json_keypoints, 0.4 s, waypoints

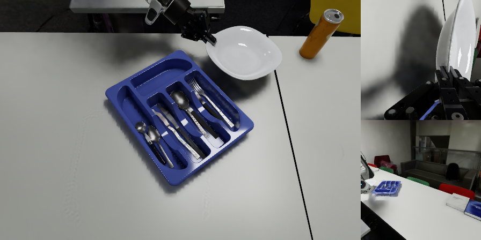R 401 210 83, 40 76 -52, 22 47 86, 7. Camera 937 108 610, -45 1 -89, 1 100 1
{"arm": {"points": [352.3, 119.5, 145.0, 397.6, 204.1, 71.7, 403.4, 216.4, 94.4]}}

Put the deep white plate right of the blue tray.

{"arm": {"points": [350.4, 124.3, 162.4, 396.2, 214.0, 96.4, 400.6, 222.5, 114.1]}}
